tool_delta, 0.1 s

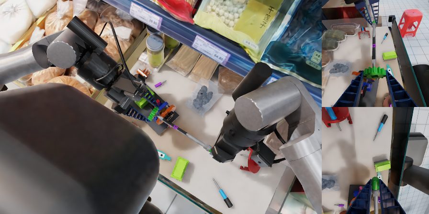R 145 694 115, -18 97 -16, -51 -23 -83, 14. L -28 684 221, 72 56 -42, -53 3 -85, 43. Camera 886, 0 94 33, 100 0 0

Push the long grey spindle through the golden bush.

R500500500500500500486 L508501512500500501457
